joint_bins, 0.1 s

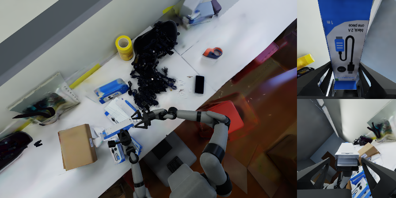R joints -24 54 -48 -110 94 1 -44, 456 -12 313, 35 90 27, 68 -5 -73, 87. L joints 13 29 -24 -118 93 -12 -42, 484 69 325, 68 -31 67, -68 7 73, 61. Camera 392 -71 1295, 11 -10 -99, -66 -75 0

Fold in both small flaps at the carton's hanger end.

128 128 128 128 128 128 128 249 128 128 128 128 128 128 128 130
